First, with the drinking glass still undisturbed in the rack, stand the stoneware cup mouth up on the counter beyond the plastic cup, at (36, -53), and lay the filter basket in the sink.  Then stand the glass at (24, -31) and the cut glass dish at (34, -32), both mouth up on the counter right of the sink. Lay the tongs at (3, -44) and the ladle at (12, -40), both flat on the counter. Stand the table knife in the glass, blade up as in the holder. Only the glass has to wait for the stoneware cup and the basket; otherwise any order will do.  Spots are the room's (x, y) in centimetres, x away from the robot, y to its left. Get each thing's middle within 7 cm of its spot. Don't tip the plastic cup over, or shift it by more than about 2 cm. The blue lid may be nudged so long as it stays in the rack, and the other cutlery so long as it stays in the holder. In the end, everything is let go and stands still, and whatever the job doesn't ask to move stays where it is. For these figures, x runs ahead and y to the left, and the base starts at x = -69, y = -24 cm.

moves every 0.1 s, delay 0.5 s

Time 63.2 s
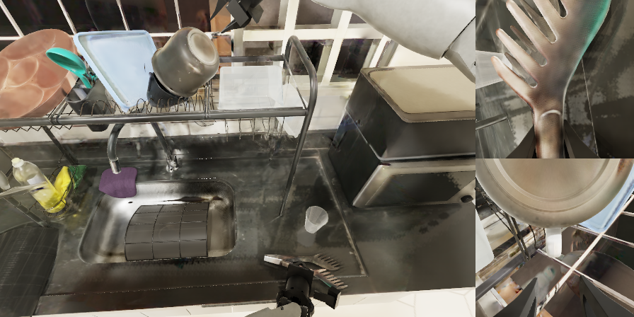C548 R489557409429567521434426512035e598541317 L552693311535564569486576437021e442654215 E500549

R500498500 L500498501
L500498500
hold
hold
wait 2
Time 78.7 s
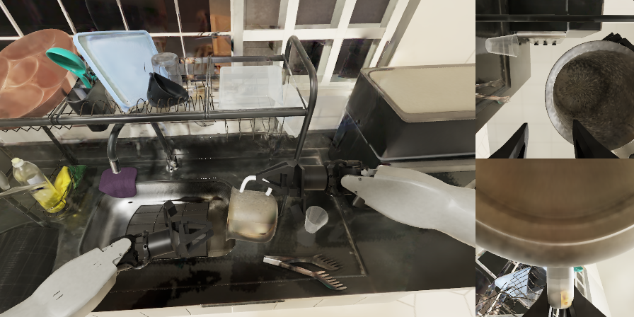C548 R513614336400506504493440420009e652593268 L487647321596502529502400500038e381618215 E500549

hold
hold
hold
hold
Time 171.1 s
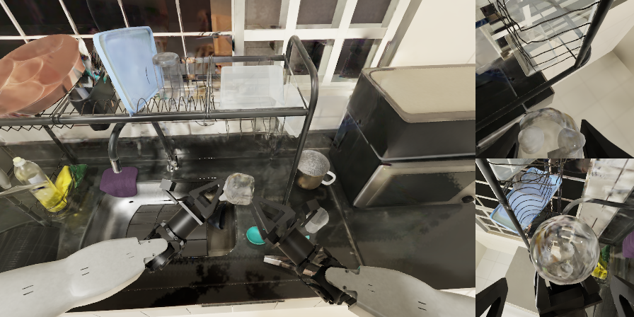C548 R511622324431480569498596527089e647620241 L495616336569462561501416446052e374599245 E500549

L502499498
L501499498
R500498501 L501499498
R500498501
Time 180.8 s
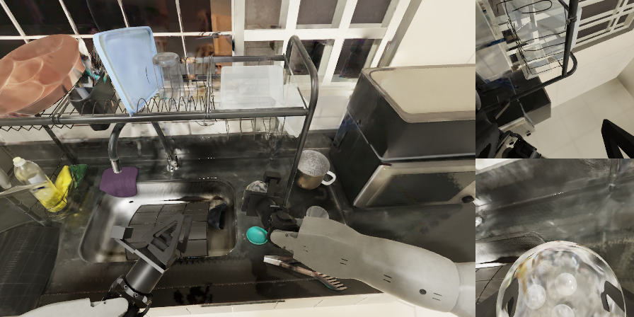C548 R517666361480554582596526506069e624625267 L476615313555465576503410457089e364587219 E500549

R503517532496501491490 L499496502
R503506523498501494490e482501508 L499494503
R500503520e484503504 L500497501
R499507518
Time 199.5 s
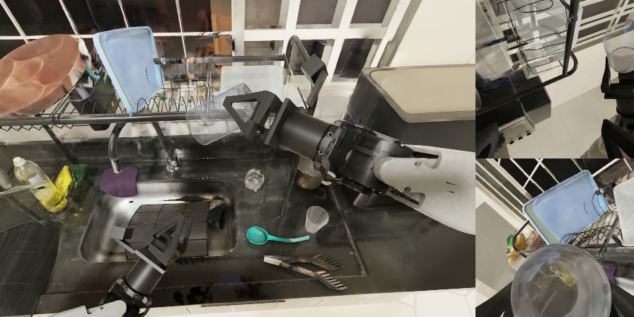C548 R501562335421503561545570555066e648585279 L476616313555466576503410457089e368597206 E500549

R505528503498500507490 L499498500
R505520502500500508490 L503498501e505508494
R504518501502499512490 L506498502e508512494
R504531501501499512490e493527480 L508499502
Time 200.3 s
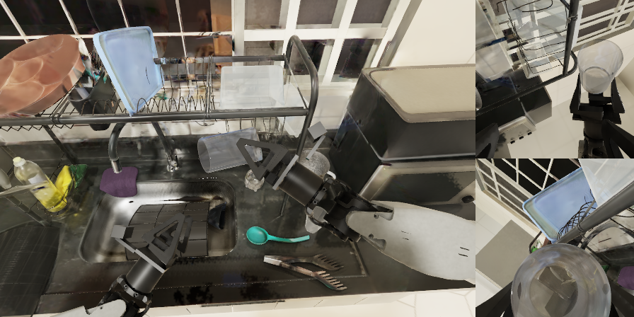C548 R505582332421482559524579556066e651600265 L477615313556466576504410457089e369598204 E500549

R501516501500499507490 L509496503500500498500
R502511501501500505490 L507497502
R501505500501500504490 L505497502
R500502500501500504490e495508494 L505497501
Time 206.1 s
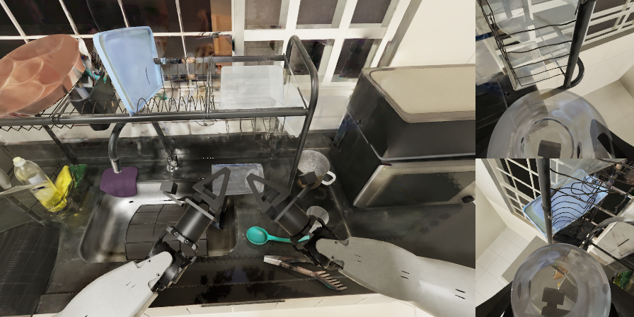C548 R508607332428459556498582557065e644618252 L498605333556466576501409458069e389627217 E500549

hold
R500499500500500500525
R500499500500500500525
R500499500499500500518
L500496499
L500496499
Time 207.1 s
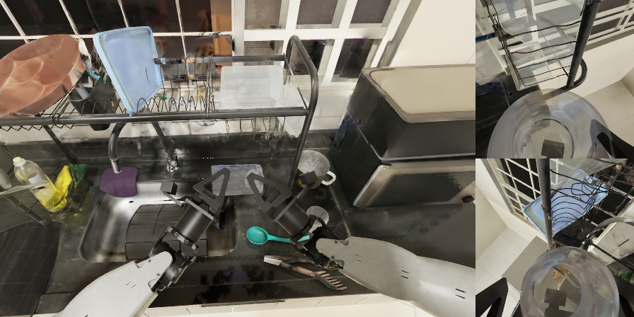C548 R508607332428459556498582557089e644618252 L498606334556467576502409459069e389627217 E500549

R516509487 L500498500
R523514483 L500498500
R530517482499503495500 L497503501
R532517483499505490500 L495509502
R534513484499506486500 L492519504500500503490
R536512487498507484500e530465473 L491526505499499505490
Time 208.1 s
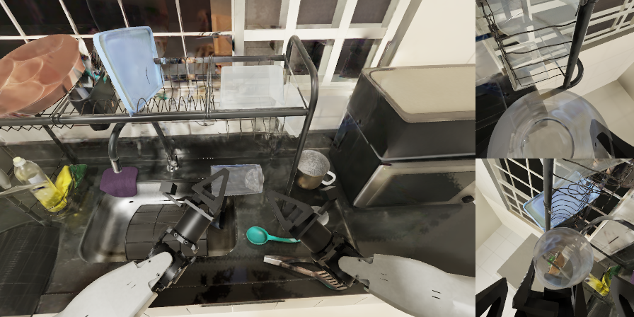C548 R520612324427464559506582558089e654610243 L498606333556465575501410457069e389626216 E500549

R527508492499505489500 L501505504501498511490e498497503
R529511490499507485500 L503510504500497516490
R521507489499505489500 L503507503500498511490
R525506490499505489500 L504505503501498511490
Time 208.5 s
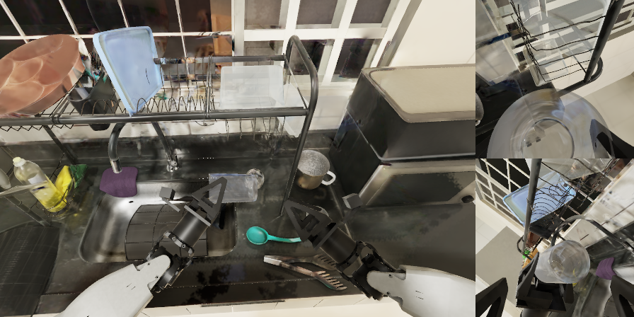C548 R529615322427477564524580555089e662601236 L496615335557471577509409459069e388625215 E500549

R528509489498506486500 L505512504500497517490
R525507487498505487500 L505514505500497519490
R522506492499504490500 L506512505501498518490
R510503496500502496500 L506511506501497519490
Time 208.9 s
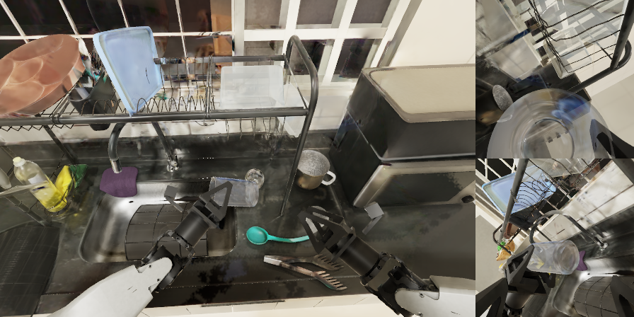C548 R540619317430492571544573552089e669588230 L497622336560485579530413460068e386624217 E500549

R502501497 L506511506501497519490
L506511505501497518490
L506512506501497518490e510508510
L510515510500499518490e515511514
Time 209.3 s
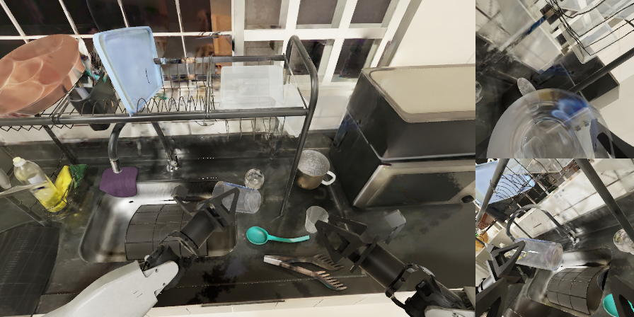C548 R550622314435505576559565547089e674577224 L500629336559500581551422463068e386623221 E500549

L513518514499500518490
L514521520499502518490
L514522524499503517490
L507512521500501511490
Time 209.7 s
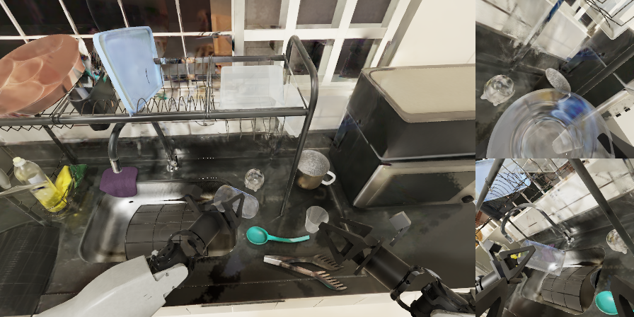C548 R552623313436506576561564546089e674575223 L501636338554516583572440465068e387623226 E500549

L508512521500501511490
L512519520499503514490
L510515517499502511490
L509514520500502511490
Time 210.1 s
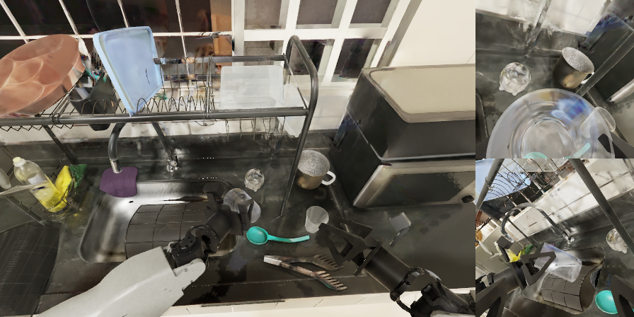C548 R552623313436506576561564546089e674575223 L507646341550532580584460463068e392627232 E500549

L511518521500503515490
L507513520500501512490e519505517
L509513520500501509490e521507516
L511519520499502511490
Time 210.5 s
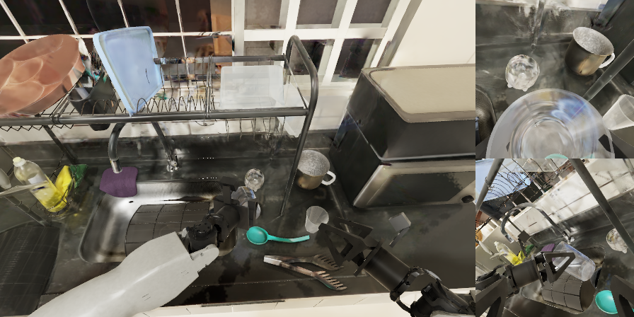C548 R552623313436506576561564546089e674575223 L511655348547543577588475461068e398630241 E500549

L510519518499501510490
L507514519501500505490
L505511517502499502490
L503513515501499502490
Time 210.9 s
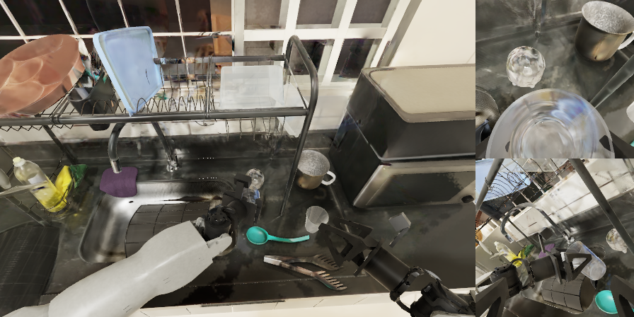C548 R552623313436506576561564546089e674575223 L515662354542552575590489457068e405632249 E500549

L502512512
L501507510
L501504507
L500504506
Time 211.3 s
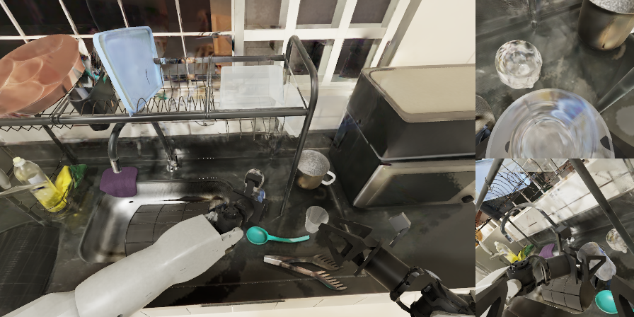C548 R552623313436506576561564546089e674575223 L519670359539557572589498454068e411634254 E500549

L499506505
L499505505
L499503505
L499503504
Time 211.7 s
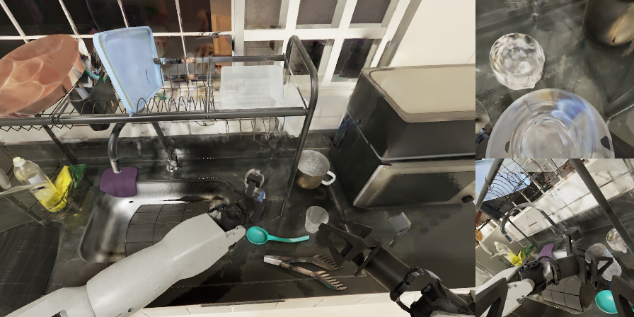C548 R552623313436506576561564546089e674575223 L519676362538558572589499454068e414634255 E500549

L499503503
L499501503
L499499503
L499499503
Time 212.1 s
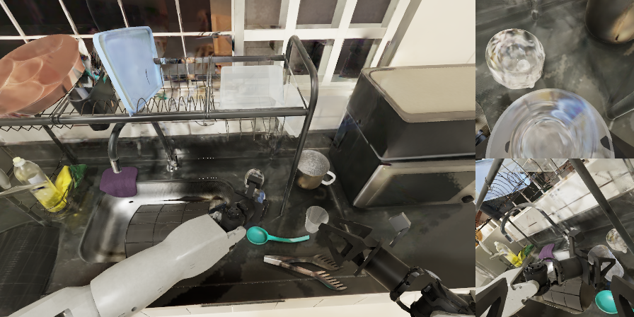C548 R552623313436506576561564546089e674575223 L520679363538558572589499454068e415635256 E500549

L499499503
L499499503
L499498502
L499498501
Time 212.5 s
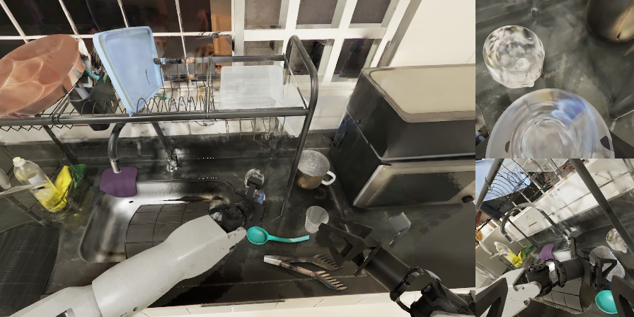C548 R552623313436506576561564546089e674575223 L520680363538558572589499454068e415635256 E500549

L499498501
L499498501
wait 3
L500498500
hold
L500499500500500501522
L500498500500500501522
L500499500499500500515
L501501498
L500501498
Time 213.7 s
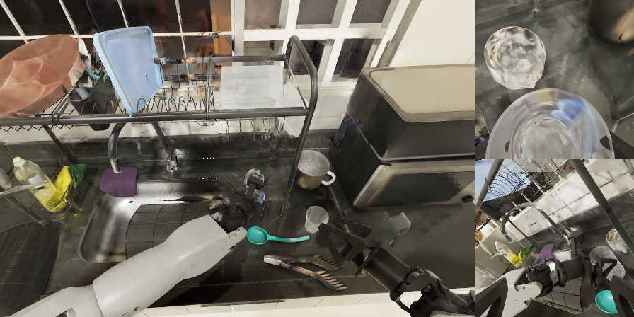C548 R552623313436506576561564546089e674575223 L520681364537558573589500455068e416635256 E500549

hold
hold
L497496495
L495492491
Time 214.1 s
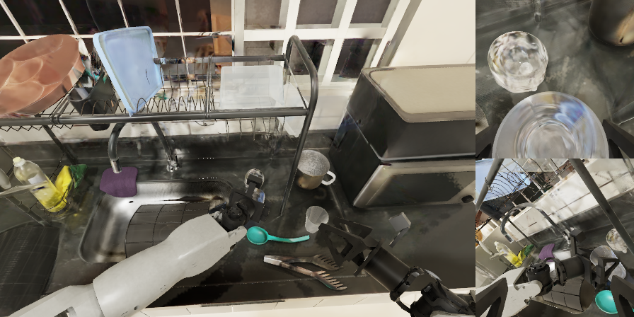C548 R552623313436506576561564546089e674575223 L519680365537557573589500455088e416635256 E500549

L491485481
L484483476
L477477475499498499500
L473472476498496497500
L466464480497494494500
L462460482496493492500
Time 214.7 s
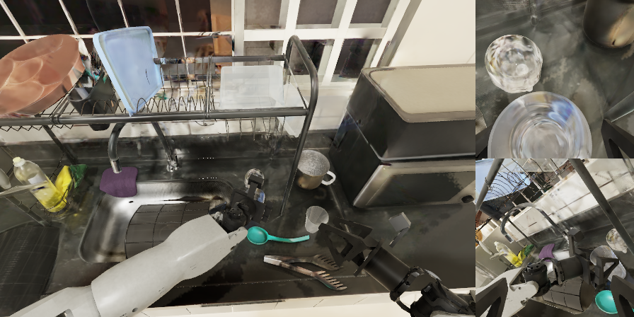C548 R552623313436506576561564546089e674575223 L520677362538557573589499455088e414635255 E500549

L459459483496492491500e471487469
L460459482496492491500e473487468
L461462478495492492500
L464463477495494492500
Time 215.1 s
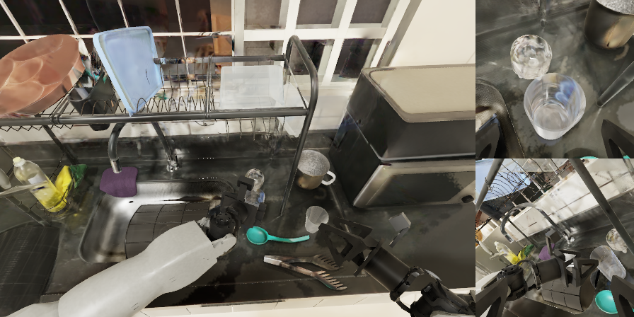C548 R552623313436506576561564546089e674575223 L512666354537556574591495459088e405632248 E500549

L461461483499497495500
L458458488503499498500
L457458489506501500500e461454477
L460462491506502501500e463452477
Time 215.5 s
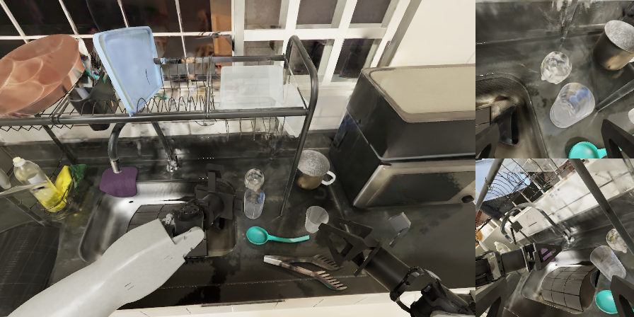C548 R552623313436506576561564546089e674575223 L496647349535555576594480471088e393626238 E500549

L473479491503502502500
L478484491502502502500
L482482494503502501500
L479480494503502502500
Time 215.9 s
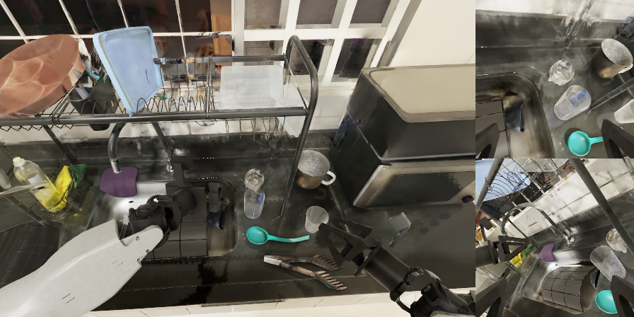C548 R552623313436506576561564546089e674575223 L481630343537552577593473474088e380614230 E500549

L479481495503501501500
L479483494503501501500
L482486494502502502500
L486490495501502502500
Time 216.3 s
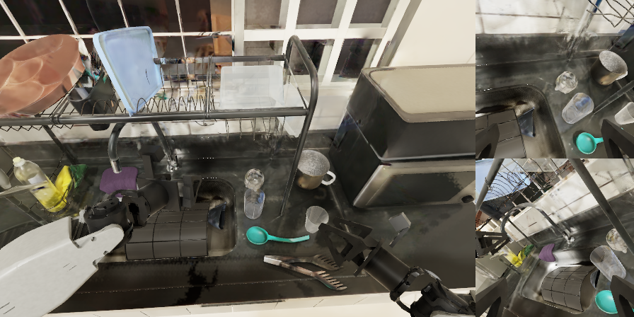C548 R552623313436506576561564546089e674575223 L470619341538547580592475470088e369599224 E500549

L488491496501501502500
L489492496501500501500e492451502
L490492496501501501500
L489485498503502502500
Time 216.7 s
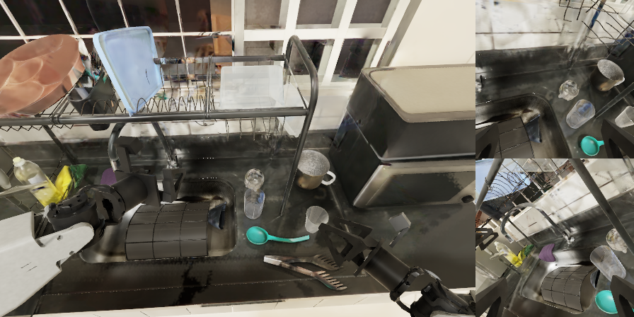C548 R552623313436506576561564546089e674575223 L462610340540542581592477467088e362581221 E500549

L490483500504501502500
L489485498502501502500
L486484497502501501500e505434504
L488486499e505448503
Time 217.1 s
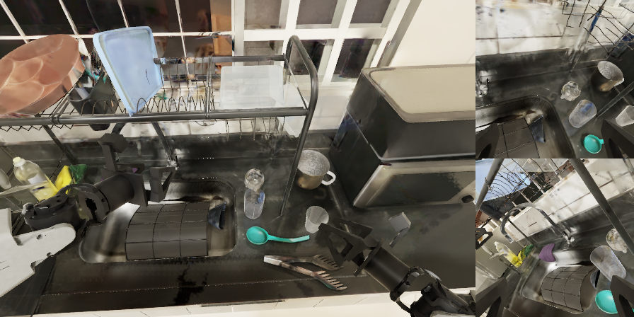C548 R552623313436506576561564546089e674575223 L458607338541541581591477466088e358563221 E500549

L484483498503502502500e508446498
L481481496503502502500
L474471498505501502500
L478468500506501502500
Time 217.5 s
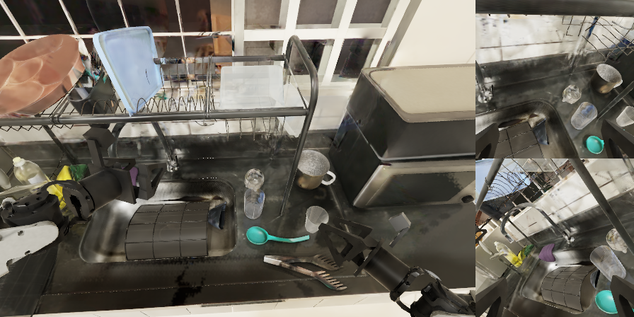C548 R552623313436506576561564546089e674575223 L454602338542538582591479463088e357544222 E500549

L473466499506501503500
L479474499505501501500
L473466504504502503500
L467455509504504504500
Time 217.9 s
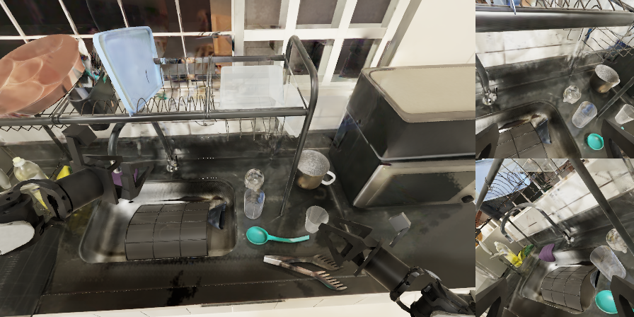C548 R552623313436506576561564546089e674575223 L449597336544536582590480460088e360525220 E500549

L462450520500504508500
L465449529497504510500e511478488
L469450532495505510500e507486498
L470453532494506509500
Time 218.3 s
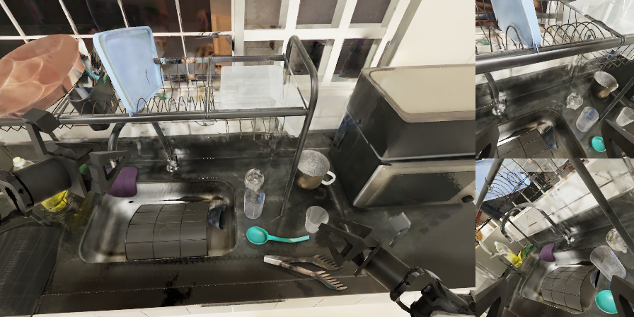C548 R552623313436506576561564546089e674575223 L442586334547531582588483456088e365509213 E500549

L470460536493506510500
L470468539492505510500
L475486535493504508500e502496533
L483500522495502505500e499501523
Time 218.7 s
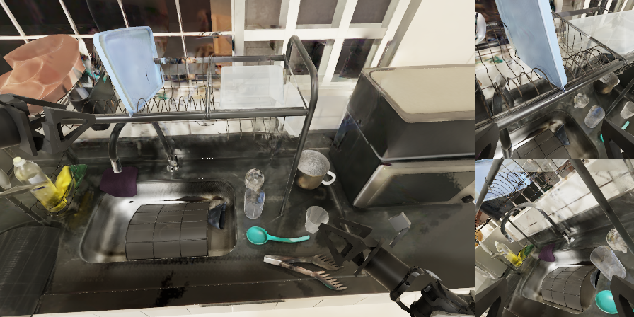C548 R552623313436506576561564546089e674575223 L430568342551538577585491449088e370498208 E500549

L487504520495501504500
L493504514496502503500
L490498521497502504500
L490497516497501503500
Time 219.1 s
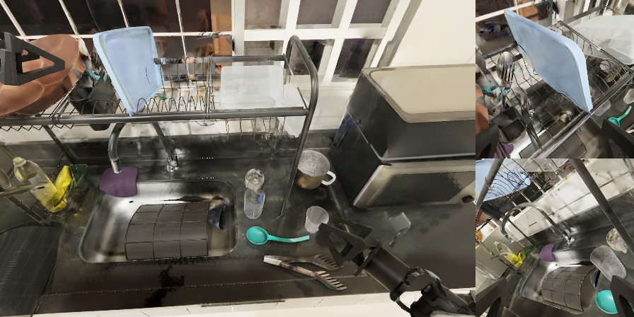C548 R552623313436506576561564546089e674575223 L421551356552551569581497441088e373494215 E500549

L493500512498500503500e502498513
L492500515496502504500e504498518
L490497522495504504500
L485500526496502505500
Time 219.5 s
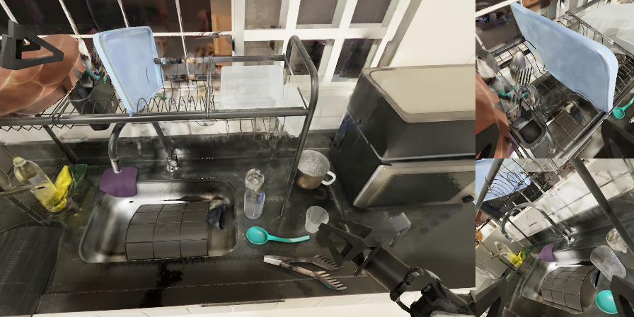C548 R552623313436506576561564546089e674575223 L417552363552557563579497438088e374494224 E500549

L488503521496501505500
L492502515496502504500
L495500510498501503500
L494500509499500502500
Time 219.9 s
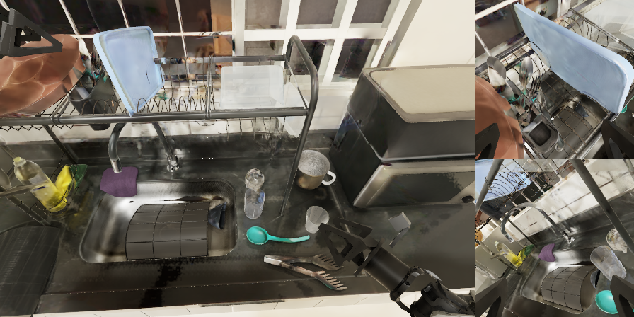C548 R552623313436506576561564546089e674575223 L415550369552561559576498435088e375492231 E500549

L496498508499501502500
L495498509
L496499508498501502500
L497498508
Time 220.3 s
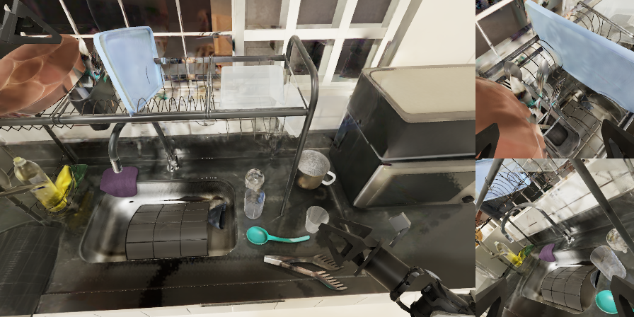C548 R552623313436506576561564546089e674575223 L411550376550567555574499433088e379490240 E500549

L496498508498501502500
L498499505
L498499503e499501503
Le498502500
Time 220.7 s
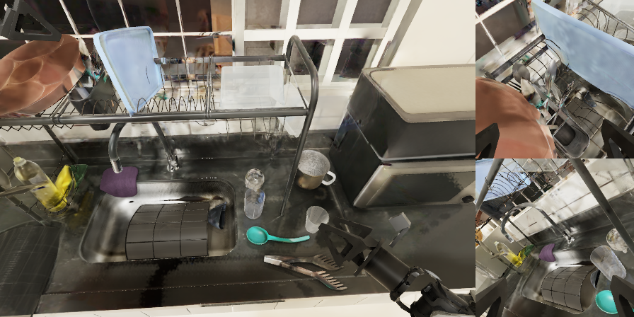C548 R552623313436506576561564546089e674575223 L409550379549568554574500433088e381490243 E500549

L499498501
L497499500
L497499500
hold
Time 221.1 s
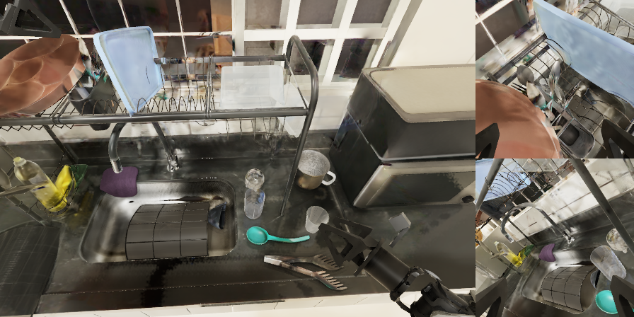C548 R552623313436506576561564546089e674575223 L409550382549570551573499431088e383489247 E500549

hold
hold
hold
hold
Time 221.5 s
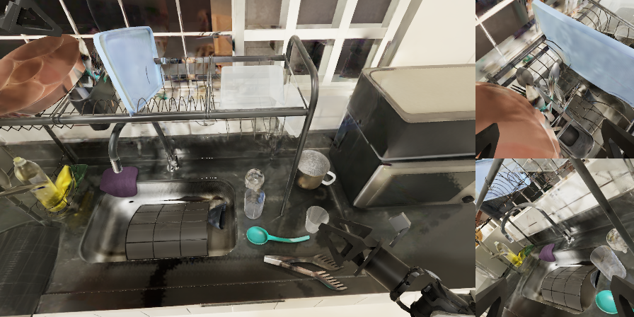C548 R552623313436506576561564546089e674575223 L409549382549570551572500431088e383489247 E500549

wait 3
L500499500500500501492
L500499500500500501492
L501499500500500500485
L501499500500500500485
L501499500500500500485
L501498500500500500485
L500498500500500500485
L500498500500500500485
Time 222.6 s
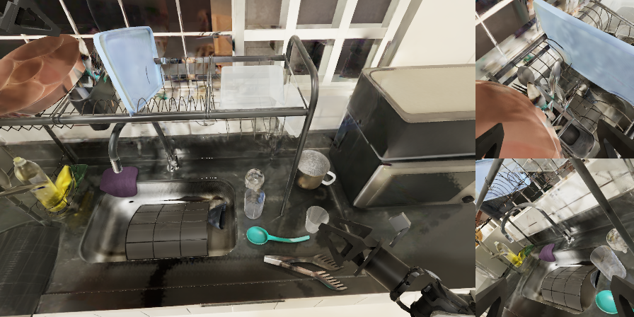C548 R552623313436506576561564546089e674575223 L409549382549571551573500431078e382490247 E500549

L500499500500500500485
L500498500500500500485
L500498500500500500490
hold
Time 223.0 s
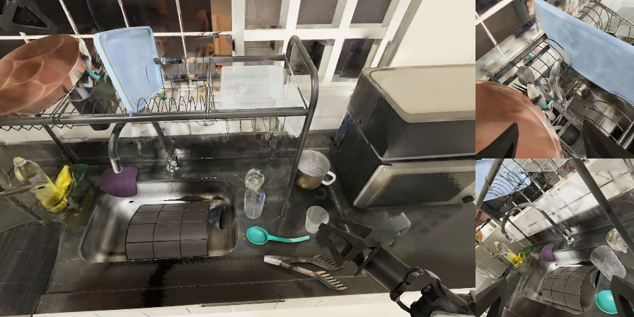C548 R552623313436506576561564546089e674575223 L409549382549571551573500431052e382490247 E500549

hold
hold
hold
hold
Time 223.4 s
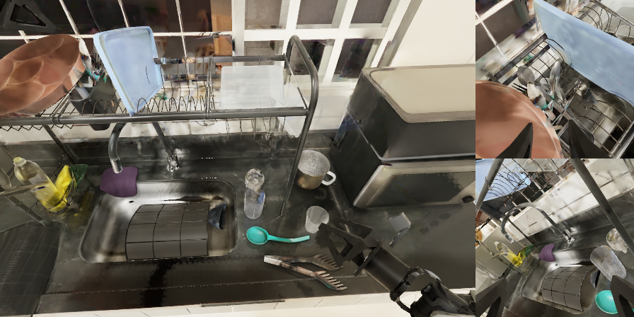C548 R552623313436506576561564546089e674575223 L409549382549571551573500431029e382490247 E500549

hold
L500501503498502499500
L499503506496504498500
L495508511493505497500
L497508510494505498500
L496509513494505499500
L497506510494505499500
L496507513493505498500
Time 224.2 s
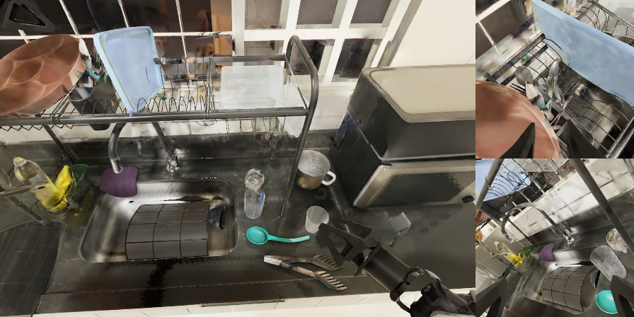C548 R552623313436506576561564546089e674575223 L409550382551571549571497430027e383490249 E500549

L497507510494505498500
L495511516492507497500
L499514515491508497500
L501518518491508497500e519526546
